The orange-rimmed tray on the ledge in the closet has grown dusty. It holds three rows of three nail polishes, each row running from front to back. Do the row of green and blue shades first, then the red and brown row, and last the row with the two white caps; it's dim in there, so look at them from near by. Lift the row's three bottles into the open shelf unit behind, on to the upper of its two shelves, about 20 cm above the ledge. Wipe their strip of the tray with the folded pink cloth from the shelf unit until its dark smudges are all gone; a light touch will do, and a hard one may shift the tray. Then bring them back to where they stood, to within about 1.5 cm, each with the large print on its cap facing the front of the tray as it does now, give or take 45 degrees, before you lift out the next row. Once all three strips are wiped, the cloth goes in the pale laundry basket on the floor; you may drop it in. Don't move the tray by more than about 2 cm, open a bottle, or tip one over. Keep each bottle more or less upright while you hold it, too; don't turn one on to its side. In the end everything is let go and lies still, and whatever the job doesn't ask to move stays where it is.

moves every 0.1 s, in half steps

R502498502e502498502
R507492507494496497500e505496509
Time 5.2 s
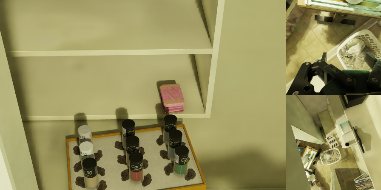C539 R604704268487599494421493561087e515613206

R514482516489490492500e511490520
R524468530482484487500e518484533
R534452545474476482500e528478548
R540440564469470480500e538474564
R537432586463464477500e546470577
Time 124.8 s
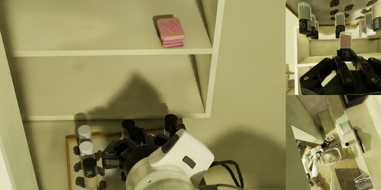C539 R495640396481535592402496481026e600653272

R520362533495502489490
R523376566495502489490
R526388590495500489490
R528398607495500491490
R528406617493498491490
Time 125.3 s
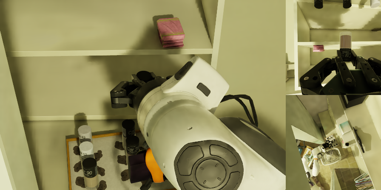C539 R499618409480534592402497480026e592649279

R525420612495498493490
R520430604495498493490
R515438595497498494490
R507452594497498494490
R503464597497498494490
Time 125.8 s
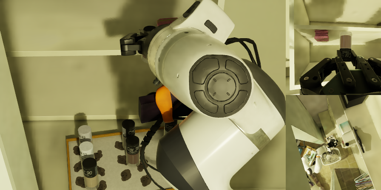C539 R502608427479535591402497479026e578648290

R500476591497498494490
R493488592497500494490
R490496589497500494490
R491500582497500494490
R494506572497500494490
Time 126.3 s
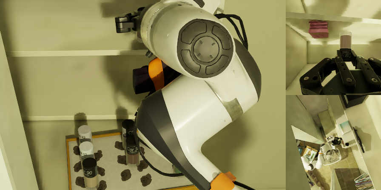C539 R499608443479536591402498478026e563649298

R498510558497500494490
R501512549
R503514539
R504514533
R503514523
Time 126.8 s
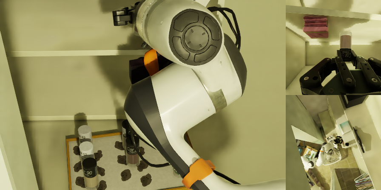C539 R498609450479536591402498479026e553650301

R503516519
R502520518
R502522518
R499526520
R498526518
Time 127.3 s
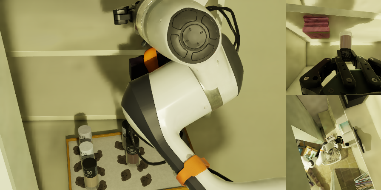C539 R498610453480536591402498479026e549650302

R498524514
R497522510
R499520508
R499520508
R499520508
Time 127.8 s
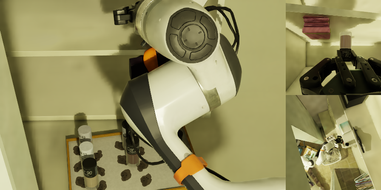C539 R498611454481536591402499479026e548651302

R497518506
R495514503
R496508499
hold
hold
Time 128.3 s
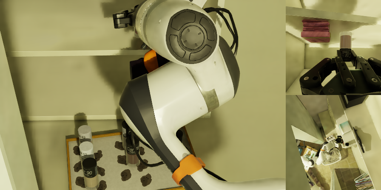C539 R498613455480537590402500478026e547651303

hold
hold
hold
hold
hold
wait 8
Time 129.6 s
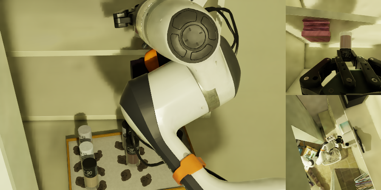C539 R498613455480537590402500478026e547651303

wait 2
R500508500
R500514500
R500518500
R500522500
R498520502
R498516502
